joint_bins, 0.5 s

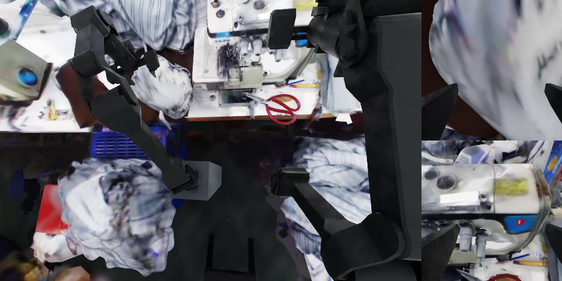R joints 1 70 74 -43 -1 1, 355 -153 285, 77 2 -63, 1 -100 -2, 86. L joints 27 127 109 -73 1 8, 375 351 63, -2 -2 -100, 32 -95 1, 86. Camera 35 2 615, 18 13 -97, 4 -99 -13

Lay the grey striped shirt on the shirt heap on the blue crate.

128 128 128 128 128 128 255 128 128 123 133 128 127 131
